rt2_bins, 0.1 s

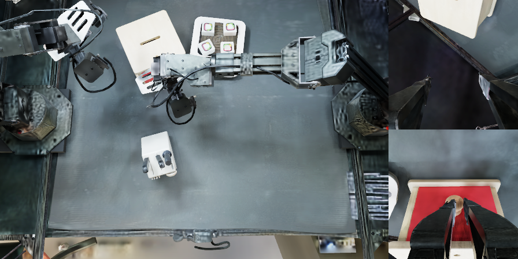R 105 104 72, 28 13 -95, -41 91 0, 7. L 164 247 248, 57 -32 -76, -36 73 -58, 52. Camera -282 14 964, 26 1 -97, -1 -100 -1

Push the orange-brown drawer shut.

0 120 123 129 127 128 128 68 128 128 128 128 128 128 49
